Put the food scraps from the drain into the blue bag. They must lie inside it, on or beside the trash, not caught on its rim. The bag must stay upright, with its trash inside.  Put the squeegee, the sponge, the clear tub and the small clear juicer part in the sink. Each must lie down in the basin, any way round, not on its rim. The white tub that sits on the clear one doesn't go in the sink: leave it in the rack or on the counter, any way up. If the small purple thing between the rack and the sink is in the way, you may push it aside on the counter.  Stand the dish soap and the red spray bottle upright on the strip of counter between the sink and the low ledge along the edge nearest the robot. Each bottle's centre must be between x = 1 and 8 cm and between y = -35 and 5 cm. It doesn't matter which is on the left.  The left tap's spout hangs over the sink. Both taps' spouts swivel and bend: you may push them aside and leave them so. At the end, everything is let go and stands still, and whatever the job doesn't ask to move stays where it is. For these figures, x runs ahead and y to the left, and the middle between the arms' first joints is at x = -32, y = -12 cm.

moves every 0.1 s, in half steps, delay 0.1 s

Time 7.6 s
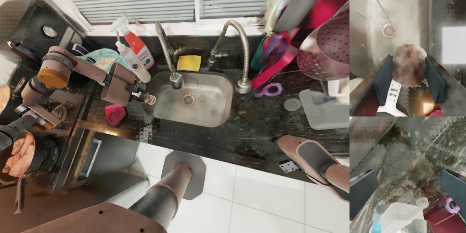C571 R569626250506596526438483577078e615595181 L439623307540592495477505403035e335582287

hold
L453466554510484506490e475476508
L344376662530448516490e424420519
L368392636525458513490e436432514
L330348640531448511490e422414507
L327344616529446510490e422416501
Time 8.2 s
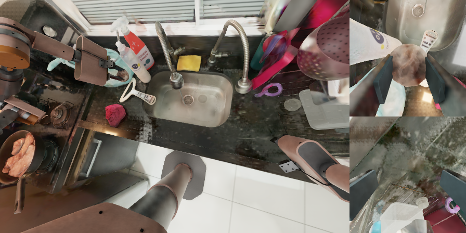C571 R569626250506596526438483577078e615595181 L413601332528594521506520402035e325571289

L387394574522468505490e448446497
L474474514506494501490
hold
hold
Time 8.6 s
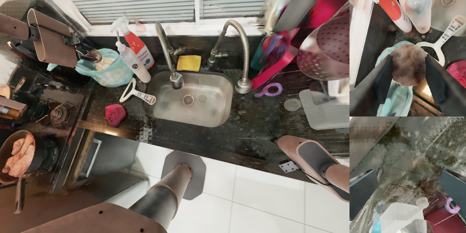C571 R569626250506596526438483577078e615595181 L398587342522591534520530407035e318563289

hold
L494510512495490497490e498500498
L477532542486466491490e491498498
L451560576476438483490e487494497
L426580599473420479490e482492494
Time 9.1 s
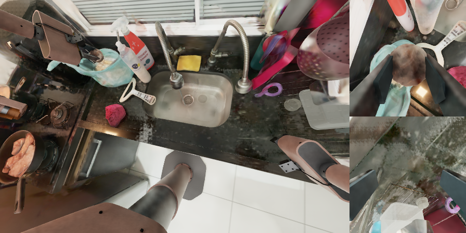C571 R569626250506596526438483577078e615595181 L394593350521593530544519412035e317563289

L410586600473414481490e482492494
L410576584479424486490e487492497
L434552552486452491490e491494498
L470522521495480497490e496498499
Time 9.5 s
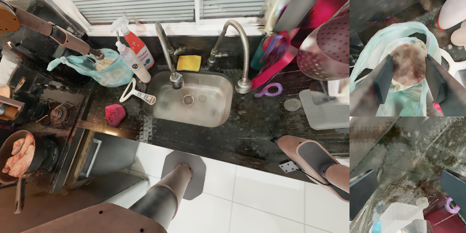C571 R569626250506596526438483577078e615595181 L378608367516595526583501444035e314562288

L493504506
hold
hold
hold
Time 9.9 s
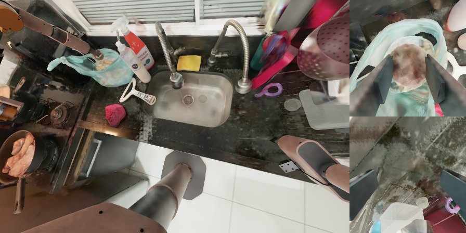C571 R569626250506596526438483577078e615595181 L376609367516595526584501446035e314562288

hold
L500512500
L500524500
L500530498
L498532498
L498530500
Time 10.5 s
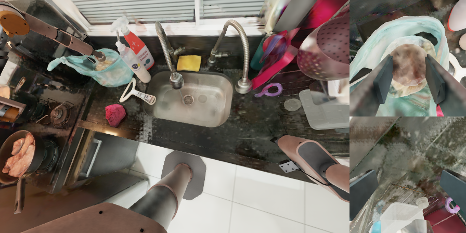C571 R569626250506596526438483577078e615595181 L377613367517595526584500446035e314564287

L500528500
L500518500
L500508498498500500528e506514499
L500502500500500500528e506510499
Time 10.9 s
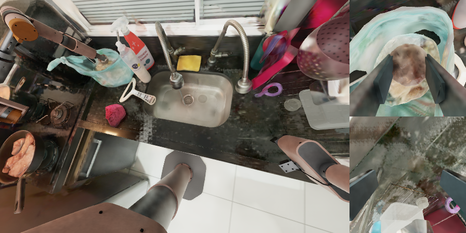C571 R569626250506596526438483577078e615595181 L377617367516595526584500446049e314566286

L502502500500500500513
hold
hold
hold
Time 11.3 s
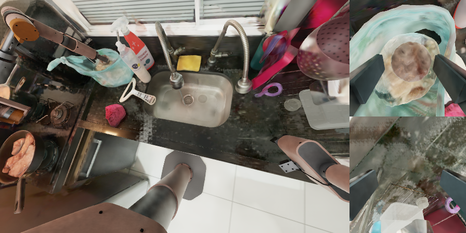C571 R569626250506596526438483577078e615595181 L377617367516595526584500446062e314566287

L500488500
L498476500
L500470500
L500468500
L500470500
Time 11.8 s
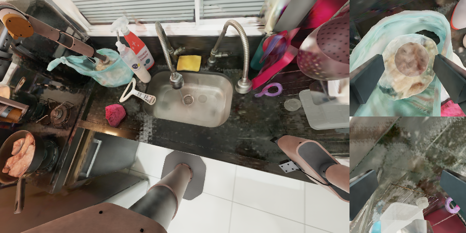C571 R569626250506596526438483577078e615595181 L376613367516595526584501446062e314564287

L500470502
L502470502
L500476500e509504502
L500490500e508510500
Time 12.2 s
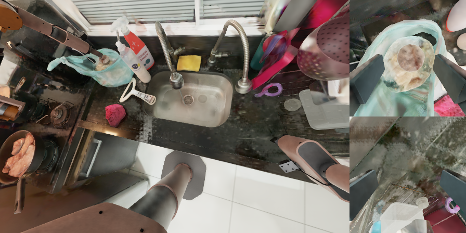C571 R569626250506596526438483577078e615595181 L376607367516595526584500446062e315562288

hold
hold
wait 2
L507502494498500500500e504502501
L528504477492496502500e522508507
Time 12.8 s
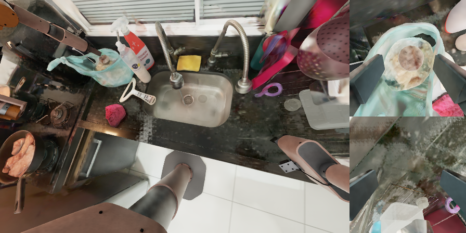C571 R569626250506596526438483577078e615595181 L377606367516595526584501446062e318564289

L553506453486488503500e548516514
L577504434481484508500e572522519
L590500416480482513500e591522523
L594490407481480515500e605522520
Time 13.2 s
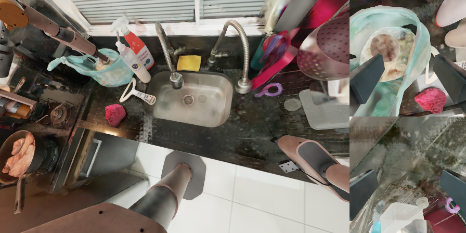C571 R569626250506596526438483577078e615595181 L390608354508599514591499458062e330567292

L593480401485478518500e612520516
L585470401488476519500e617518509
L573462406492476520500e615512503
L561460415498478519500e604508497
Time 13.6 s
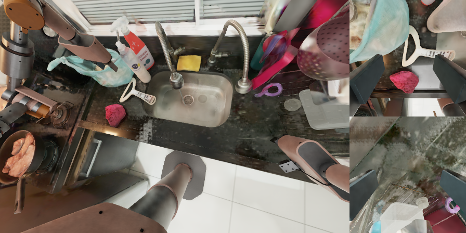C571 R569626250506596526438483577078e615595181 L405603334492600505597509476062e351571294

L549460428502482516500e589504494
L535468445503486512500e568502493
L521480467502492508500e542500495
L510490488e518500498
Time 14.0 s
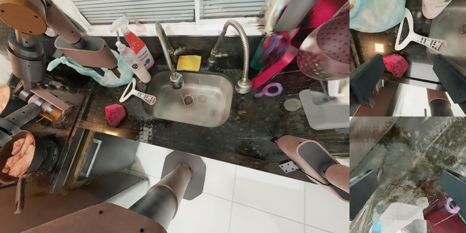C571 R569626250506596526438483577078e615595181 L413596323482598504597518487062e365572293

L502496498
hold
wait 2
L502506502500496500500e502504498
L505518505504486499500e507514494
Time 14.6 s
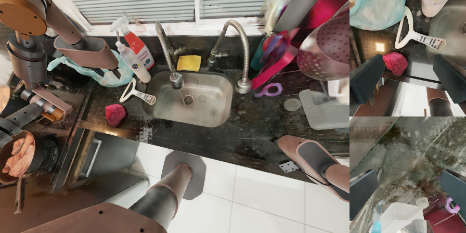C571 R569626250506596526438483577078e615595181 L413596323481598505597519488062e367573292

L510536508508472500500e513528487
L516554507511460502500e522540479
L518568506513450503500e529550473
L517578504517444502500e531558466
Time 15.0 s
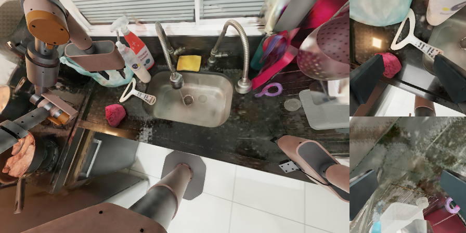C571 R569626250506596526438483577078e615595181 L416606325479597507596520518062e371579289

L517584502519440502500e532562460
L516586498521438503500e535562455
L515584495524440505500e536560451
L512580491523444503500e534558449
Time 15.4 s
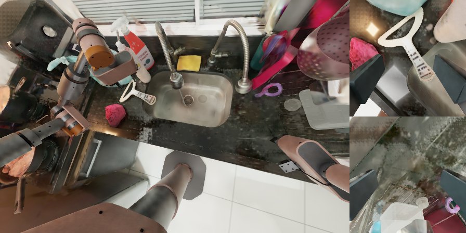C571 R569626250506596526438483577078e615595181 L418622326472595512577515562062e377590281

L511572487523448503500e530552450
L509562486521454503500e527544455
L505550487519464502500e522536460
L504536489515474501500e515526468
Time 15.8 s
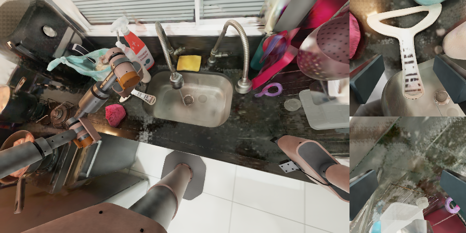C571 R569626250506596526438483577078e615595181 L420635324465592516551504586062e382599272

L502522491508486500500e510514481
L503508495e505504493
hold
hold
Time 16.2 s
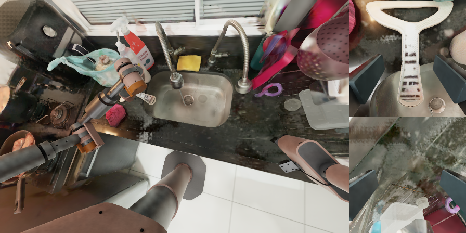C571 R569626250506596526438483577078e615595181 L420637322464592517545501589062e384602269

hold
hold
L497512503500500500492
L495524505500498500492
L493528506
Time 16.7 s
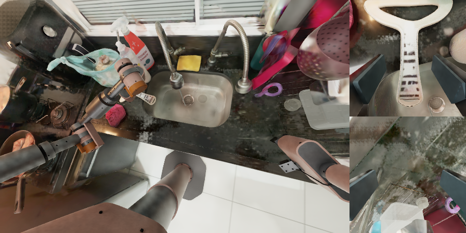C571 R569626250506596526438483577078e615595181 L420639323464592517545501589056e382602269

L491528506e471494519
L491528506e466490524
L488526509
L491524506
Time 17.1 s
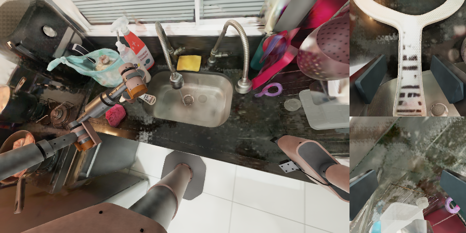C571 R569626250506596526438483577078e615595181 L418645324464592517544501590056e379602271

L495516503
L498508500500500502463e490492510
L500502500500500500463e492490512
L498498502500502500478
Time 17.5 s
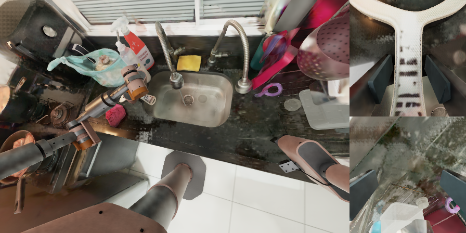C571 R569626250506596526438483577078e615595181 L418647324464592517545501590041e377602272

L498500500500500500478
L500500500500500500478
L502490498
L503476495
L505470493
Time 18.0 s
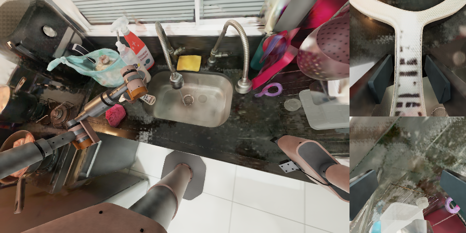C571 R569626250506596526438483577078e615595181 L418646324463591517544501590041e377601273

L505470493
L505472493e498482517
L505472495e496478519
L505470495
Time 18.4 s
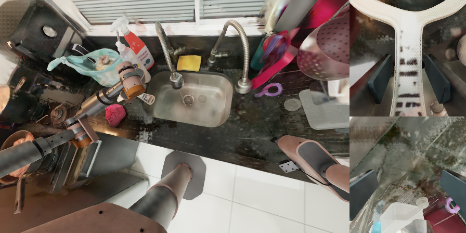C571 R569626250506596526438483577078e615595181 L419640322464592517545501589041e377599274

L503478497
L502490498
hold
hold
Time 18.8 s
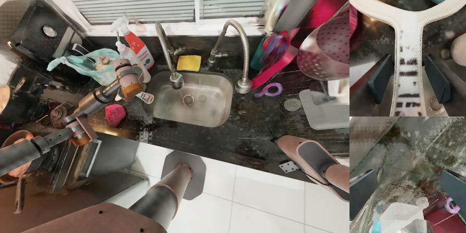C571 R569626250506596526438483577078e615595181 L419637322464591517545501589041e377598276

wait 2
L509496496496492493490e504496501
L533484484488476472490e507492503
L561462472477460450490e509488504
L577440468470452439490e512486506
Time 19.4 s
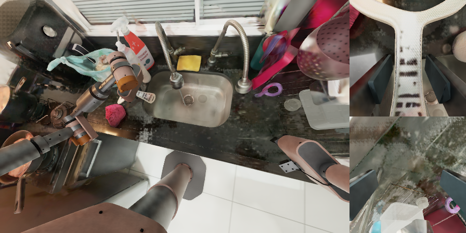C571 R569626250506596526438483577078e615595181 L425634318479598504529502596041e378596276

L574430473469458443490e511488504
L551444482479472460490e509492502
L523472493492488481490e502498502
L506494499
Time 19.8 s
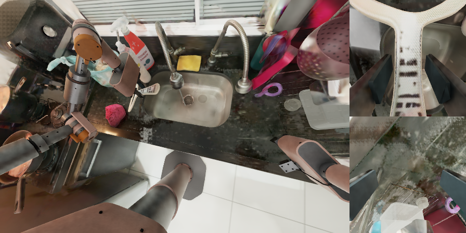C571 R569626250506596526438483577078e615595181 L436623315509599488509511599041e380595277

hold
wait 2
L506502499499504496490e500502498
L520508496499512488490e500512490
L537512492503522475490e497528478
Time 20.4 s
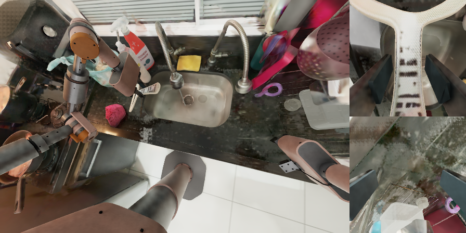C571 R569626250506596526438483577078e615595181 L438624315512599488513510599041e380597275

L552514486506528462490e495542466
L559512487508532453490e492550457
L559506489513532450490e493554448
L554500494519528449490e494554444
